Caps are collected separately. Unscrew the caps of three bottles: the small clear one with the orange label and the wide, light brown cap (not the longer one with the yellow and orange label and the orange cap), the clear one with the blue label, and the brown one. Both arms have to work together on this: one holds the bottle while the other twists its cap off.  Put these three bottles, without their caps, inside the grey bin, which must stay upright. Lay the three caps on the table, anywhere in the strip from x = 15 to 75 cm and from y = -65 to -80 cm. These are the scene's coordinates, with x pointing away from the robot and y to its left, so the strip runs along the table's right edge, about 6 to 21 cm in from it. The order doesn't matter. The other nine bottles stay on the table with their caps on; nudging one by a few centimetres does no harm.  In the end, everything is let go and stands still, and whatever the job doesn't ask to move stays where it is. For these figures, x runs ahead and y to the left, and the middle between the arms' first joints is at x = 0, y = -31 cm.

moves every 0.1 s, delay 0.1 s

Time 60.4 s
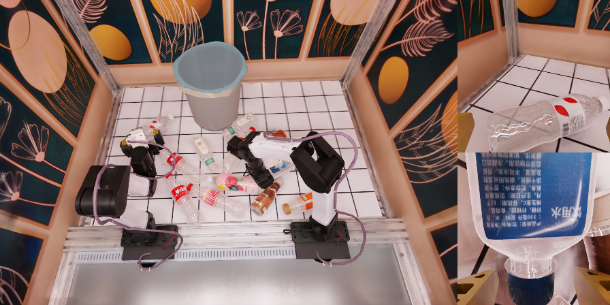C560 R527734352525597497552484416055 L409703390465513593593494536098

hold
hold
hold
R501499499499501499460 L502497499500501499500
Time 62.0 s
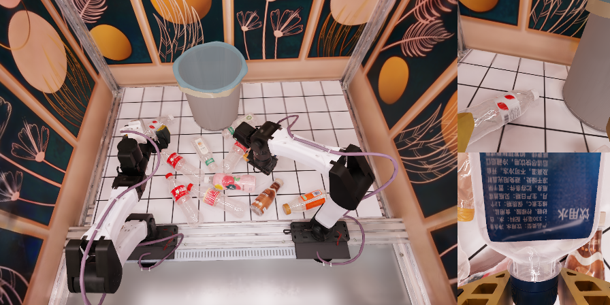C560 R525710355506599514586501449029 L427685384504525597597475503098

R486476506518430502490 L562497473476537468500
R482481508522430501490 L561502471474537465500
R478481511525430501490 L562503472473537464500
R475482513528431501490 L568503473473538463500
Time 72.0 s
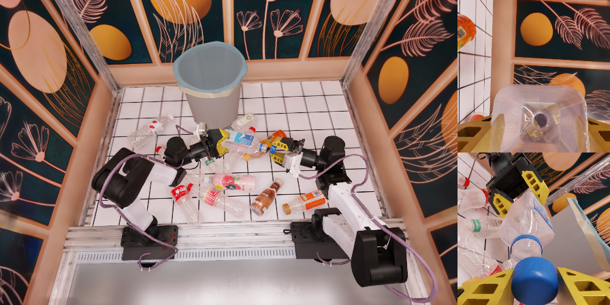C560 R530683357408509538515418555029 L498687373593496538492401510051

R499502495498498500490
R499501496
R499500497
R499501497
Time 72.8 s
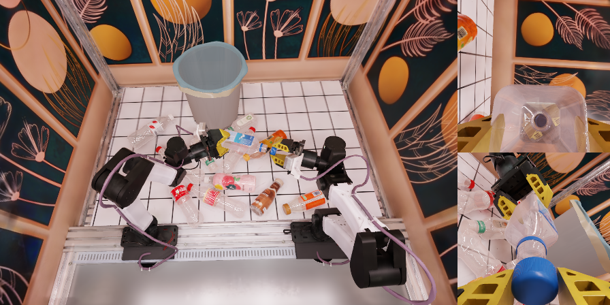C560 R530683356407510536513418556029 L498688373593497538492401511051

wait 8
R503501502495503500490 L497491506502498500490
R506502503492505501490 L494484511503495501490
R514503508482513502490 L487463524508488502490
R521504513474519503490 L480445535511481502490
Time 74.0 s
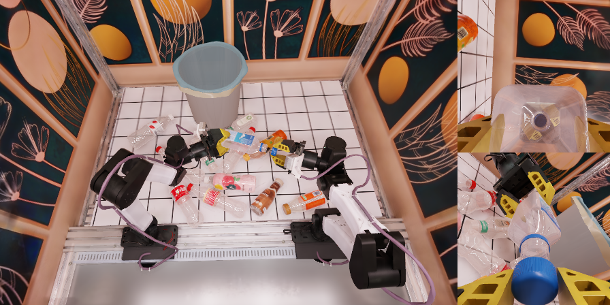C560 R531684356408511537515422560029 L498686373592497538493401510051

R527505518466525504490 L471435546513475505490
R530504521462529505490 L467438550511471508490
R532506522460531506490 L465447551508469513490
R533509520459531507490 L465454552505468516490
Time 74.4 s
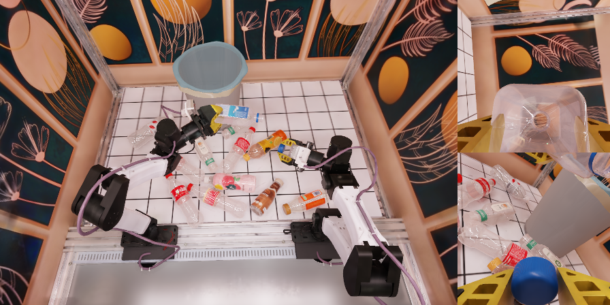C560 R538685360417522552533444576029 L491661385583490555494401490051

R535511520458532508490 L465461552503468521490
R536511520458533508490 L464464552502468524490
R536512519459533508490 L467473552500470528490
R537516519459533507490 L469482553498471531490
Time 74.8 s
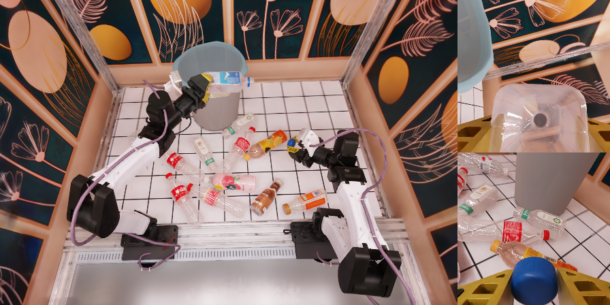C560 R548687366432539563560479577029 L483640399565494576513403481051

R538517518460534507490 L477502558494474535490
R538516517461534506490 L481520560490475538490
R539516517463535505490 L486535560488479540490
R540517516463536504490 L488540557487481541490
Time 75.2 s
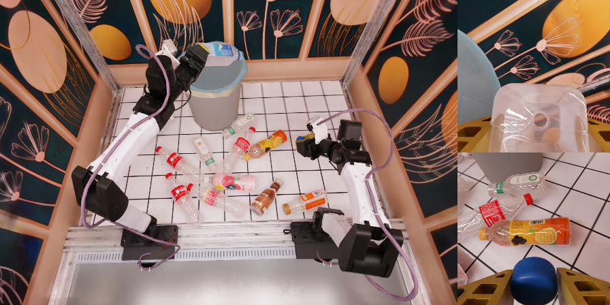C560 R558693372448561560582514556029 L478630416545507589544412485051

R541517516464536502490 L492545552487486542490
R541519516464536501490 L495550549487489543490
R542523515465536499490 L497562546485495543490
R542525513465537497490 L500573544483499542490
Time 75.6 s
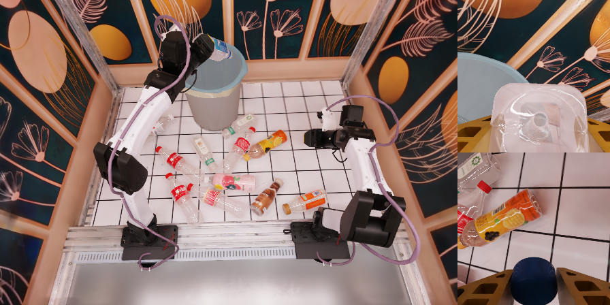C560 R569699379464580548593532516029 L477637433526528592575433499051

R543529513466537495490 L503586540481504539490
R544531513467536493490 L504595536480507536490
R544538511468535491490 L505596528480510530490
R543543509469534489490 L506592522481512524490
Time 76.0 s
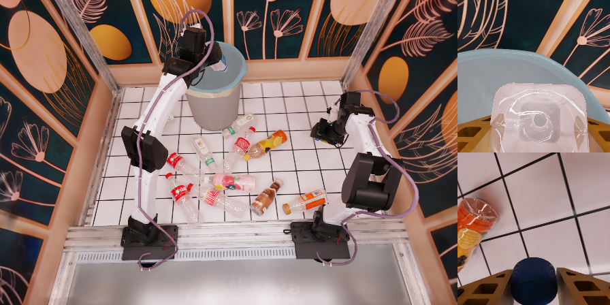C560 R580708385479594528592529473029 L480658447517548586593463502051

R537546506473529488490 L505582516483512517490
R533548504477525488490 L504574513485512511490
R527544502483518490490 L502565510487511507490
R522541502487513491490 L502560508488511504490
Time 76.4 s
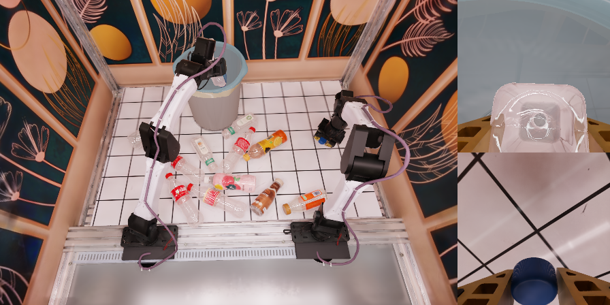C560 R589724388491599506581511443029 L483680452517563576598479496051

R517533503493508492490 L503551506490509502490
R514529506497504492490 L504544506491508500490
R512522506499502493490 L503536504493506500490
R509520502498501495490 L502530503494504500490
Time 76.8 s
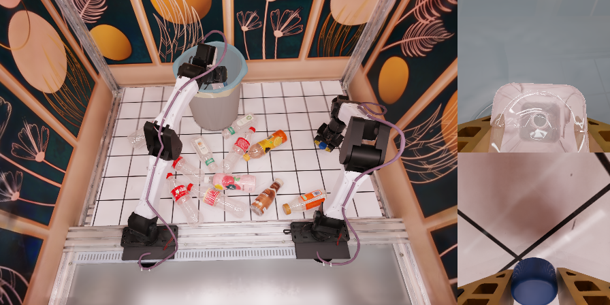C560 R592733388495600500576504435029 L484691453521568570598481489051

R507517498496500496490 L499526501494503500490
R506514497496500496490 L498525502494502500490
R506512496496499496490 L497525502495501500490
R506511496496499496490 L496524502495500500490
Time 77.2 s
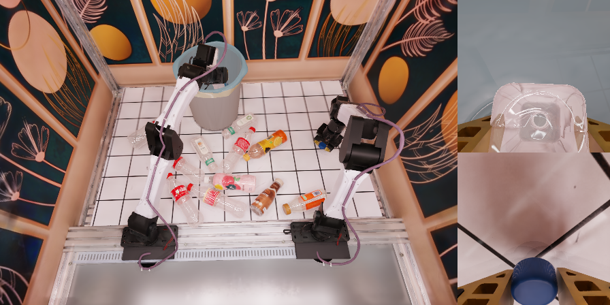C560 R593734390495600501575504434029 L485692453523569569597480486051

R506511495496499496490 L496524502495500501490
R506511495496499496490 L497516503497500500490
R505510495496499497490 L498511503
R503507496497499498490 L499511502
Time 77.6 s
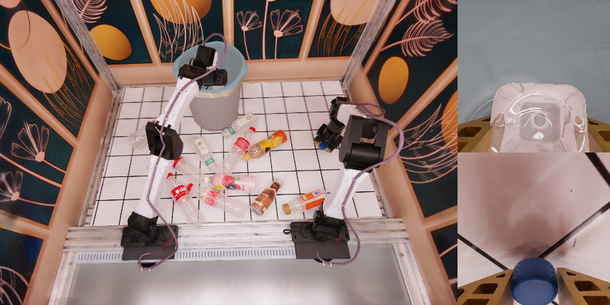C560 R594736389497600499575502434029 L484695453523571567597481487051

R502503498 L500509501
L501505500
hold
hold
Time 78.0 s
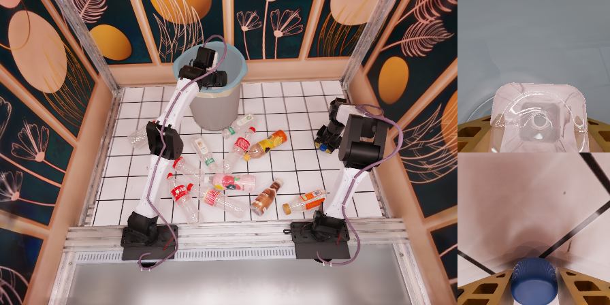C560 R595737389499600498575499434029 L484698453523572566597481487051

hold
R499500500500499500538 L500500500500500500524
R499500500500500500538 L500500500500500500524
R499500500500500500530 L500500500500500500519
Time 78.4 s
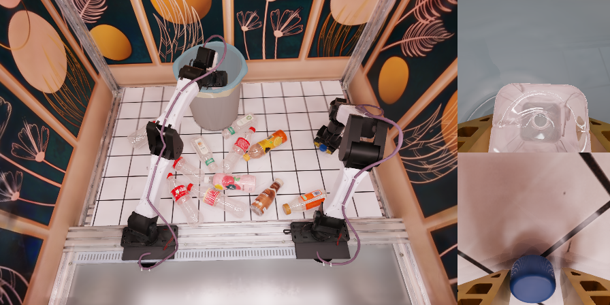C560 R595737389499600498576499435049 L484698453523572566597481487063

hold
hold
hold
hold
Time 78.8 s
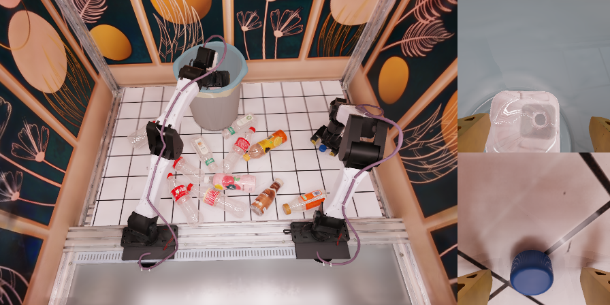C560 R595737388499600498576499435065 L484698453523572566597481487073

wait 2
R500490500 L501496499501501500500
R499481499 L501491499502501501500
R493457495500501501500 L500477495504503502500
R488433491500501502500 L500463489506504504500
R474417483501503504500 L498442482510505505500
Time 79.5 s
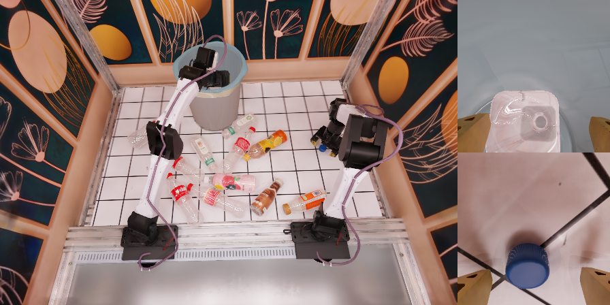C560 R594735387498600495576498435065 L484698454523571566597481486073

R459411473501505505500 L496421474513507506500
R441427456498505508500 L491397466517507505500
R432444445494506511500 L488384462520507505500
R428463439491505512500 L483393451518506505500
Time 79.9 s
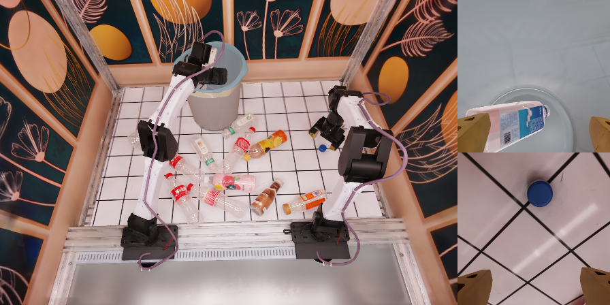C560 R584714382497600498575500434065 L481684447524569568597488479073

R427477433489505513500 L479407444514506505500
R428487434488503511500 L476427436509505505500
R430491437488501510500 L474437434507504505500
R439493446489501509500 L474454437504503504500
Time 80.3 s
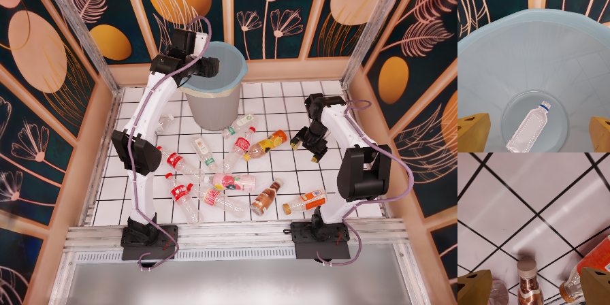C560 R562709364490599489577501436065 L475657431526560575596494472073

R449495453490501508500 L476464442502503503500
R465494464492503506500 L483477455500502503500
R475492473494503505500 L487486466
R485490482497504504500 L492494478
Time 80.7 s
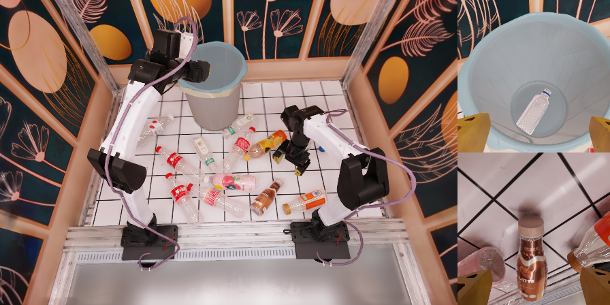C560 R547711352487597480580498440065 L470646417527558577595497469073

R492489487498503504500 L494498484
R495489489498503504500 L495495487
R496489490499502504500 L496492487
R496489490499502503500 L496490488
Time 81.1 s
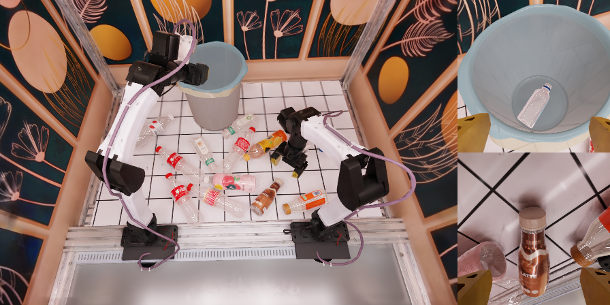C560 R545711351487597478579497439065 L469647415526560575595497469073

R496489490499502503500 L496490488
R497490491499502503500 L496490489
R498494492 L498492492
R499497495 L499497496
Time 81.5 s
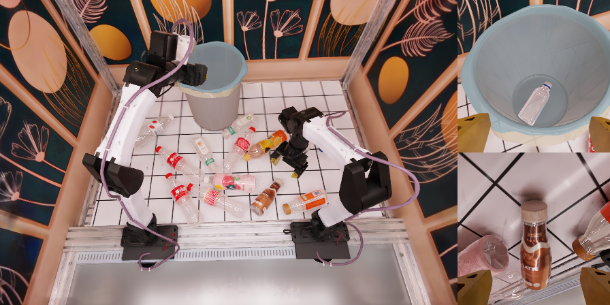C560 R544709350483596480578500437065 L468645412526560576595498469073

R500500497
L501505501
L501503501
L501502502
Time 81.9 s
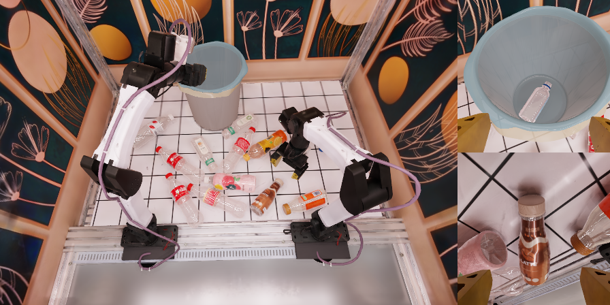C560 R544708349483596478578500437065 L468644411527560576595498469073

L501501502
L501501502
L501501502
L501501502
L501501502
L501501501
L501501502
L501501502
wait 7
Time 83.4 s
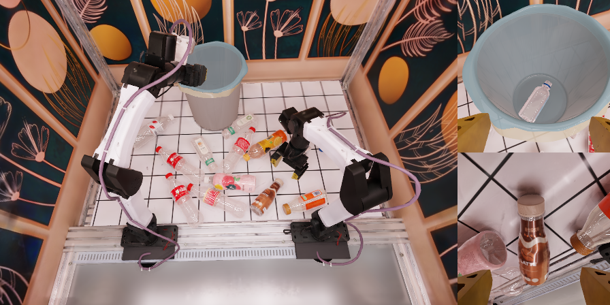C560 R544708348483596478578499437065 L468645412526560575595498469073

L500498500
L500497500
R497504500 L500498497501500498500
R495509500 L500499494502500497500
R492520499 L499502487503500493500
R489530501501500500500 L498501478504499489500
R488538500 L497492470507499483500
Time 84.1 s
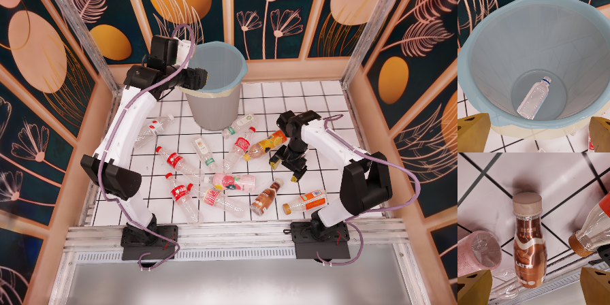C560 R543712346484596476579498439065 L468651410527562573595497468073

R487541502503502501500 L497483467511498479500
R488541503503503501500 L498482465512498476500
R488539505503503502500 L498486466512498475500
R488534506503503502500 L499489465512499473500
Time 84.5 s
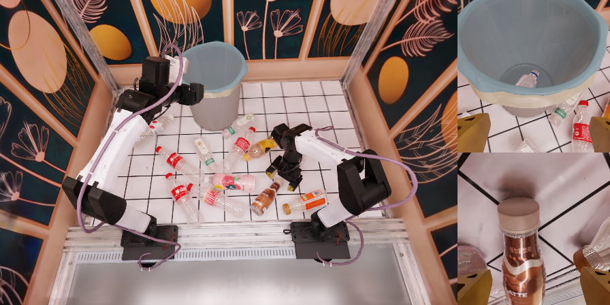C560 R542724342486596475580496440065 L466653399535555576594484468073

R489530506503503502500 L499491464511500473500
R489524506503502502500 L499489466510500474500
R491521506502502502500 L499486470510501476500
R492516506502502502500 L499485478509500480500
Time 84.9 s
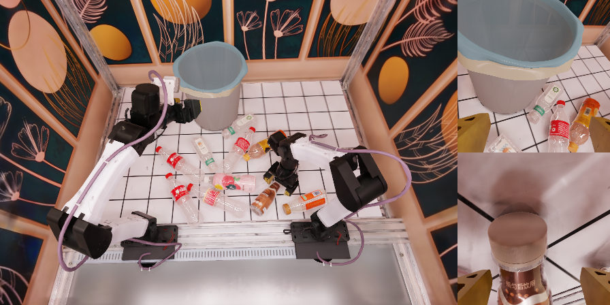C560 R540732341486596477580497440065 L466655387545542579589467467073

R494512505501503502500 L499488485507500484500
R494508504 L499488492505500489500
R495506504 L499491496504500492500
R495505503 L498492497503499494500
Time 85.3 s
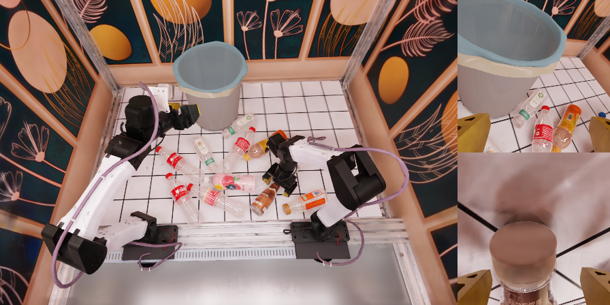C560 R540734342485596478579499439065 L466653382550533580584459465073

R496505502 L497494497503499495500
R496505502 L496496497502499496500
R497504501 L496496497502499496500
R498502501 L497496497502499497500
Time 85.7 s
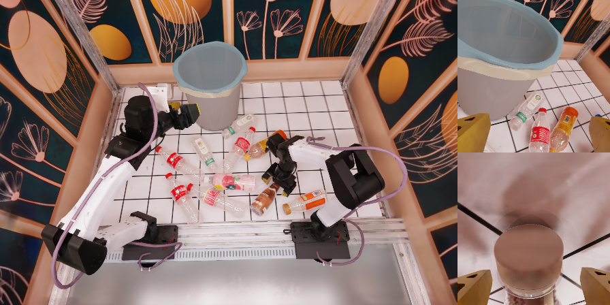C560 R539735342484596478579499438065 L466652382551531580583457464073

L498496499
hold
hold
hold
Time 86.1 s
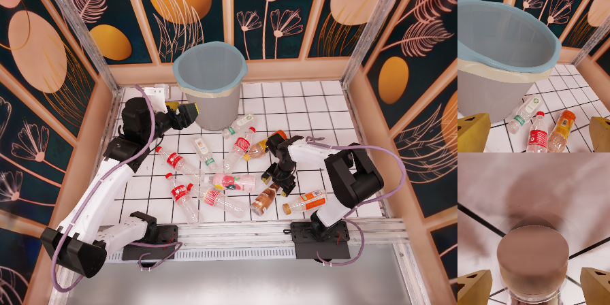C560 R538735342483596478578500438065 L466651382551528581582456464073

L500502500
hold
hold
R500500500500500499460 L502505498500500500524
R500500500500500499460 L504509495501500499524
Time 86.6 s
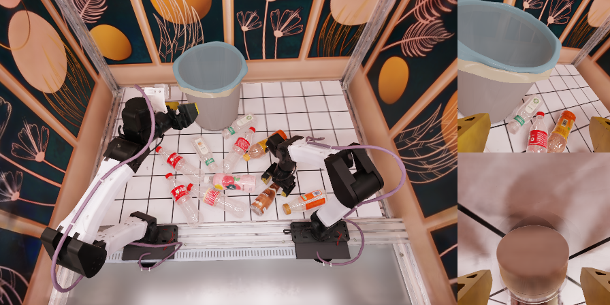C560 R538735342483596478578500438056 L466651382551528581582455464078

R500500500500500500460 L509517490503500496512
R500500500500499500466 L514521486505499493500
R500490501500500500467 L518521484507499490500
R500481501501500500467 L518517487509498488500
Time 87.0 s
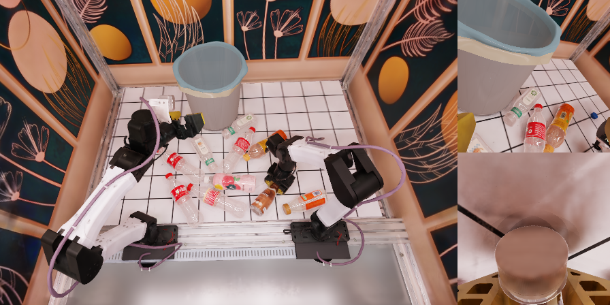C560 R538736342483596478578499438034 L469661377554527580580453462096

R498456507503503502490 L516511491510497486500
R495432514506506504490 L516507493510496485500
R491418529512514510490 L516503495510497485500
R490417535514521513490 L516500497509497485500
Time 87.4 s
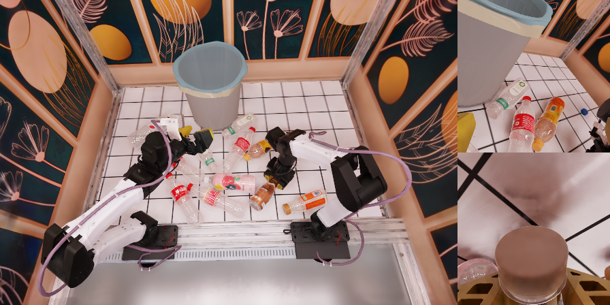C560 R536725347480596483577505436034 L475672372558519579574447459096

R489432543514527517490 L515500499508497485500
R486442552515530521490 L516503500507497486500
R481454561518530525490 L516504501506497486500
R476457571522529529490 L516502502505497486500
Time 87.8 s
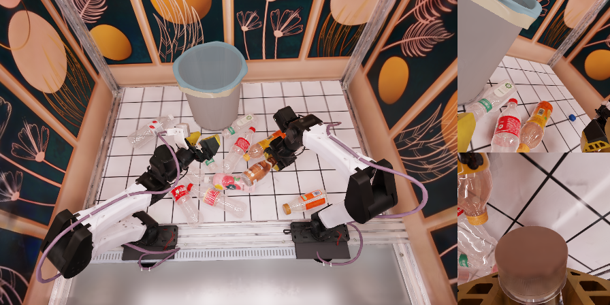C560 R533707359465594502557523421034 L481677370560509579567441456096

R473459574525525531490 L516500504505497486500
R475462572525522531490 L516499505505498486500
R479469560521517527490 L518500507505498487500
R482471553519513523490 L520500508504498487500
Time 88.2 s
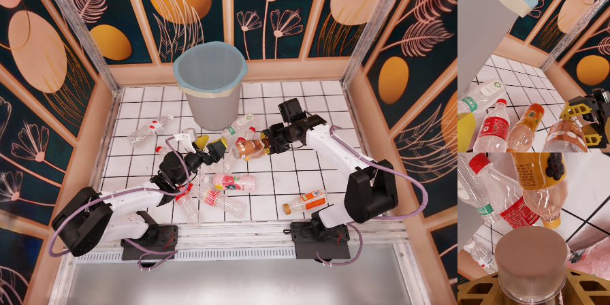C560 R527702376448581527527546415034 L487682371561502579561435454096

R486474543516509518490 L525498512504499487500
R490479534513506514490 L528495517504499487500
R494483524511504510490 L529486524505498488500
R496484518509502507490 L530478527506498488500
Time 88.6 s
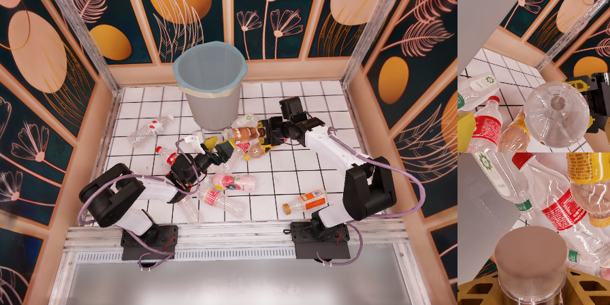C560 R523699385441570539512556418034 L494688375562499579556431455096

R498486514508501505490 L523478522505499491500
R499486512507501505490 L518485516503499494500
R499487512507501504490 L511493509501499497500
R499487511507500504490 L508497507
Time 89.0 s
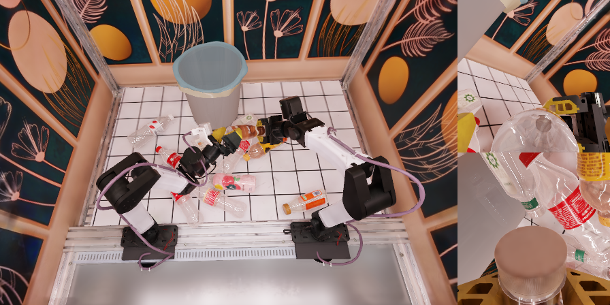C560 R522699387439568541510558419034 L500682381561490579551429452096

R499489510506500503490 L505500506
R499491507505500502490 L505500505
R499494504504500501490 L506500505
R500497502 L506500505
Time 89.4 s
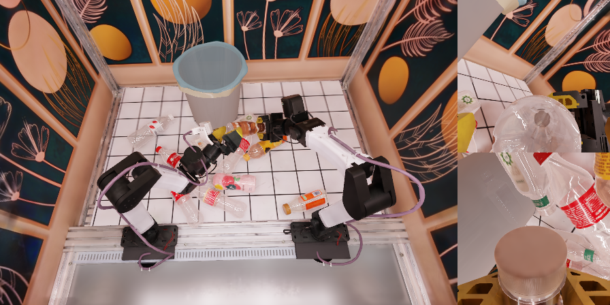C560 R522696389438565544508561421034 L500682381561489579550428451096

L504500504
L503500502
L502501500
hold
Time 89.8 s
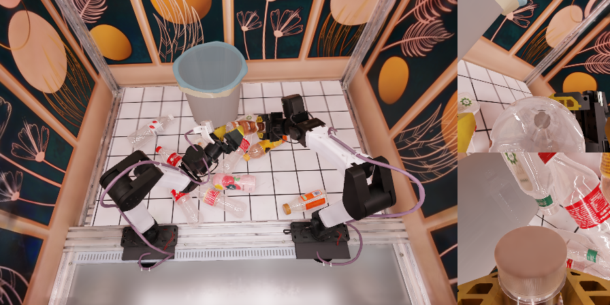C560 R522696390438564545507562422034 L501682382560489579550428452096

hold
hold
hold
hold
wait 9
